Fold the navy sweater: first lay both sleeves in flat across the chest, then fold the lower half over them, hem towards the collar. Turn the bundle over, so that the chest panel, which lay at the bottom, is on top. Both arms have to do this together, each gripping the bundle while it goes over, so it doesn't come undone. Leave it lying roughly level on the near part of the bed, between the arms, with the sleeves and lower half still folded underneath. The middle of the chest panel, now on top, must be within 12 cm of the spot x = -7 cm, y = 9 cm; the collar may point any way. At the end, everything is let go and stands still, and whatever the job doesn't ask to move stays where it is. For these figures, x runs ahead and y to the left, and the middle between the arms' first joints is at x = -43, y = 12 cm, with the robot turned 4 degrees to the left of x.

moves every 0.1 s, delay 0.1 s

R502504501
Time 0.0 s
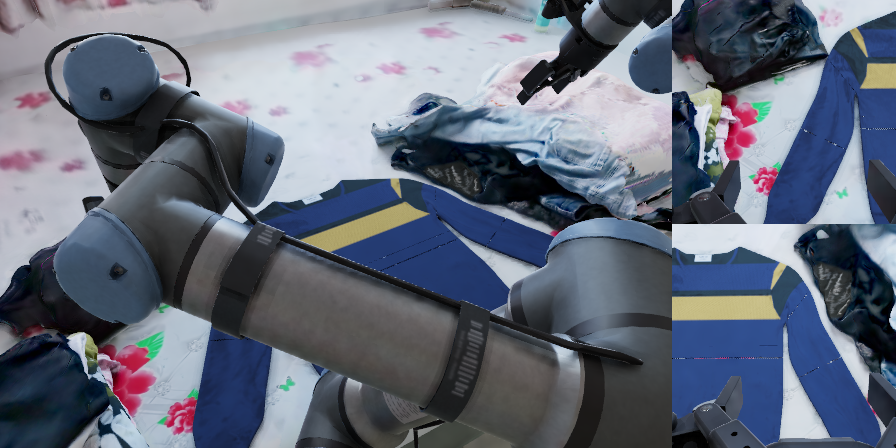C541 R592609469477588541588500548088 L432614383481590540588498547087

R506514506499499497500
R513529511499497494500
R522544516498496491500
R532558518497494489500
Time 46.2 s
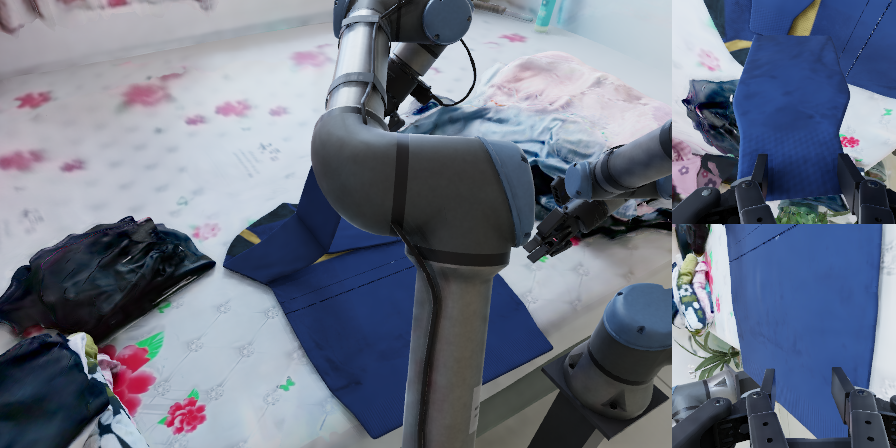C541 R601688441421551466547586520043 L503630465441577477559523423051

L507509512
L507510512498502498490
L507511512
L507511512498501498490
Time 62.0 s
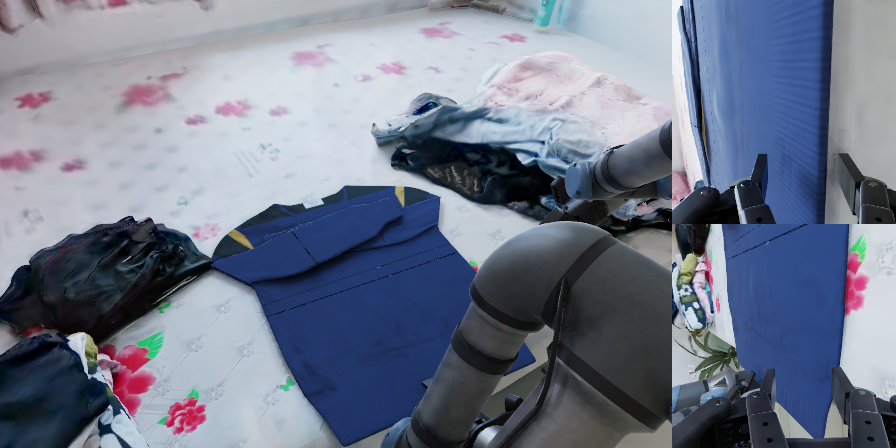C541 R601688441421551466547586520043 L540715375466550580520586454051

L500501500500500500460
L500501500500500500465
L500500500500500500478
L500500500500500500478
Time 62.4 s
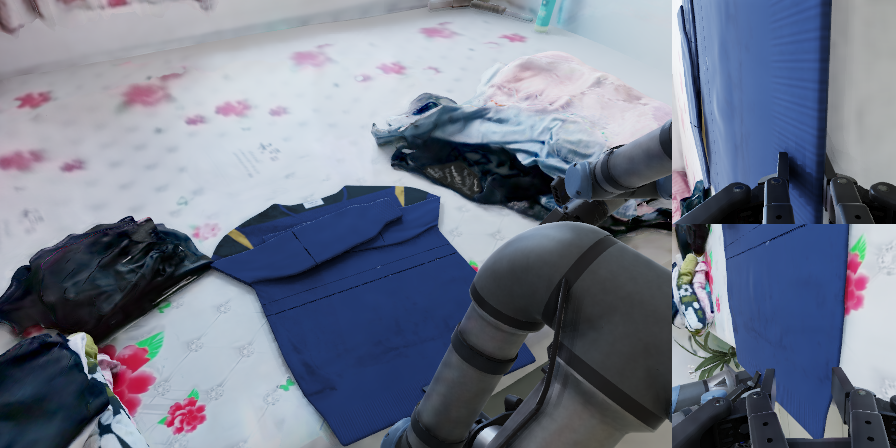C541 R601688441421551466547586520043 L540715375466550580520587454022

L500500500500500500478
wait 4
L500494500
L500488500
L500483499
L500486499
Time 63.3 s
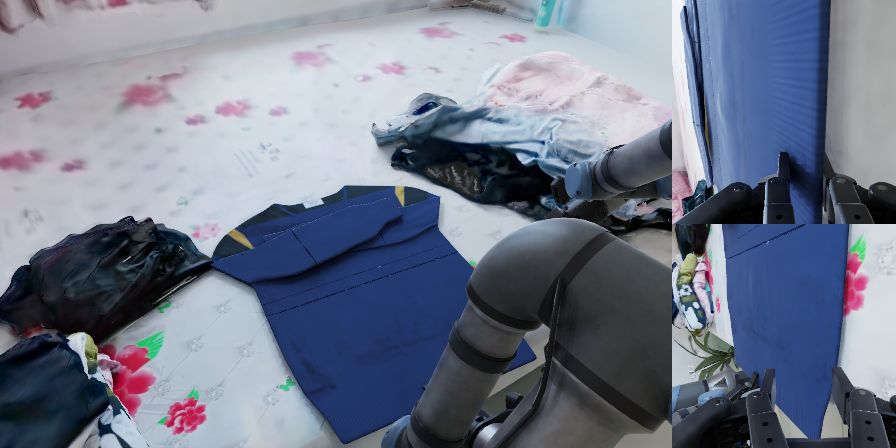C541 R601688441421551466547586520043 L540712375466550580520587454021

L500492499
L500498500
hold
hold
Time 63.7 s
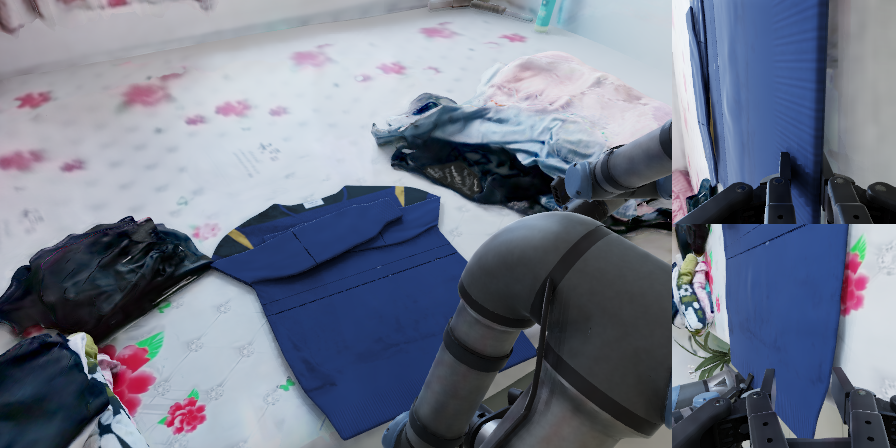C541 R601688441421551466547586520043 L540710375466550580520587454019

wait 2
L500494499
L500488499
L500483499
L500483499
L500483499
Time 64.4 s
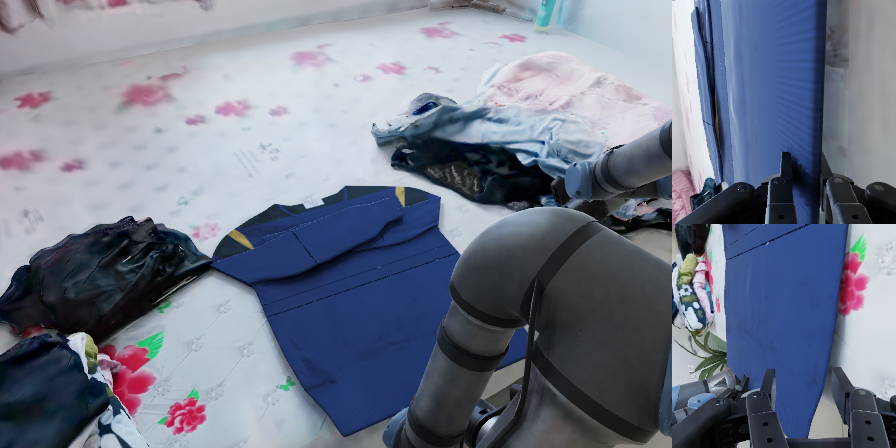C541 R601688441421551466547586520043 L540706375466550580520587454017

L500483499
L500483499
L500484499
L500484499499500500490
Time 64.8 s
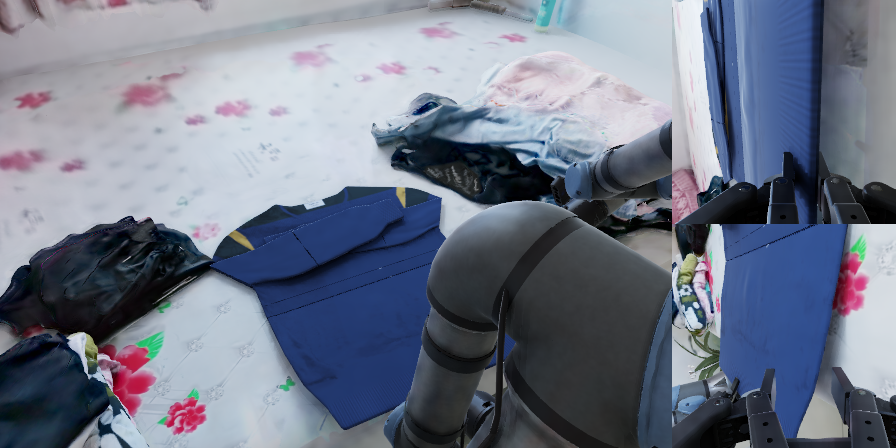C541 R601688441421551466547586520043 L540700375466550580520587454015

L499484499
L500483499
L499483499
L500483499
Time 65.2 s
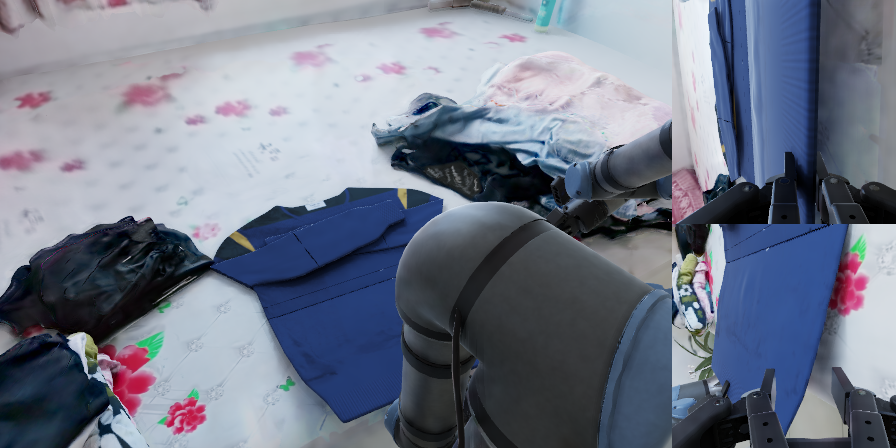C541 R601688441421551466547586520043 L540694374466551579520586453013

L500483499499501499490
L500483499
L500485499
L500485499499500499490
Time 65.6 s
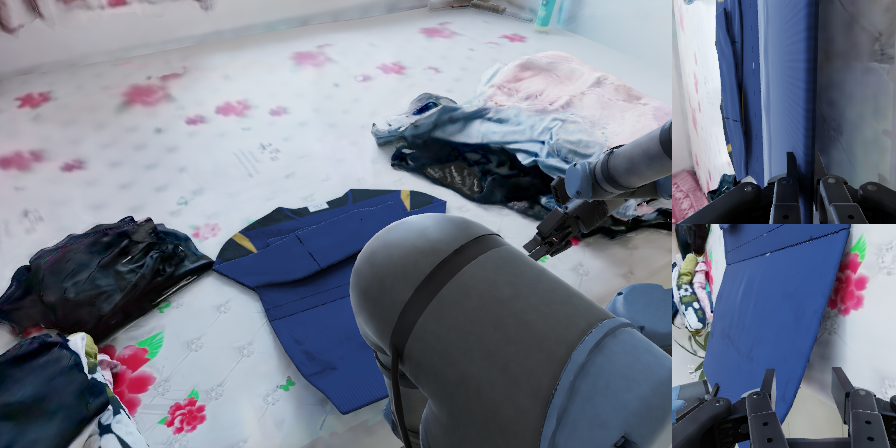C541 R601688441421551466547586520043 L540687374467552579520585452010

L500484500498500499490
L500483500497500498490
L500483500
L500483499498500498490
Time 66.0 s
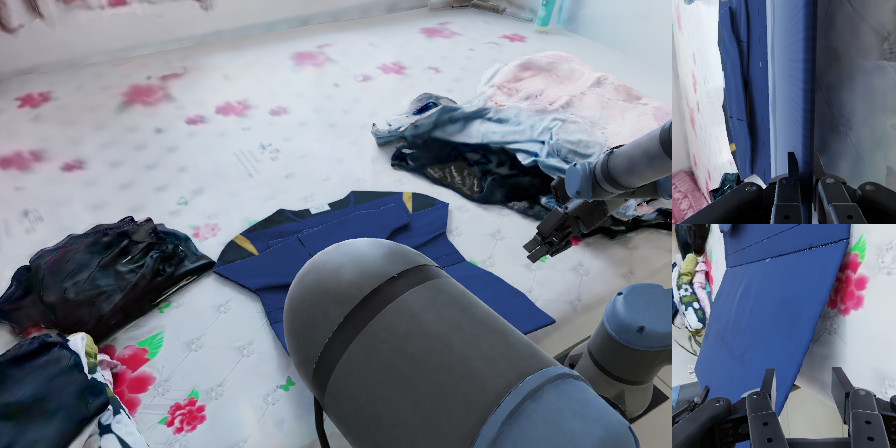C541 R601688441421551466547586520043 L540682374468554578521584450009

L500483499498500499490
L500483499497500498491
L500485500497500499491
L499485500496500498492
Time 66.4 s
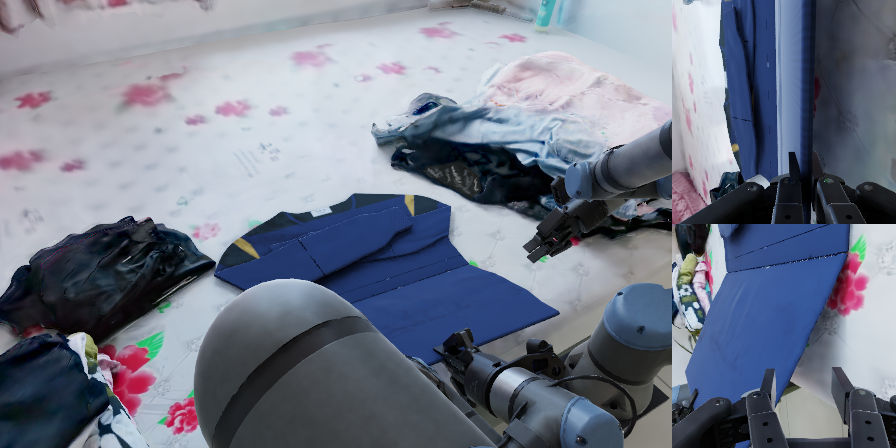C541 R601688441421551466547586520043 L540676373468557576522582447008

L499485500496500498492
L499483499495500497492
L500483499495500497492
L500483499495500498492
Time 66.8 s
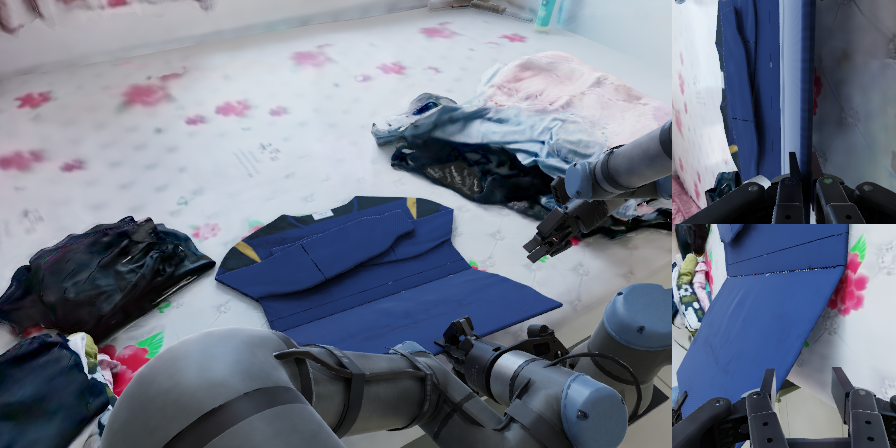C541 R601688441421551466547586520043 L539671373470562572524578443007

L500483500495500498492
L499483500495500498493
L499486500496499497493
L499486500496499497493
